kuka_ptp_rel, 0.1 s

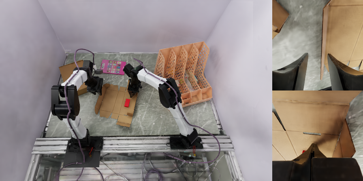R joints 40 139 118 -62 -4 53, 336 31 15, 3 12 -99, -21 -97 -13, 0. L joints -2 102 71 -48 12 8, 330 260 61, 19 -24 -95, -22 -96 19, 41. Camera -183 45 949, 51 -5 -86, -2 -100 4

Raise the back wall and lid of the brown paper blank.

R: PTP_REL {A1 0.02, A2 -0.04, A3 -0.08, A4 0.04, A5 0.00, A6 0.02}
L: PTP_REL {A1 -0.05, A2 0.16, A3 -0.12, A4 0.14, A5 0.28, A6 -0.11}
L: GRIP(39.9)
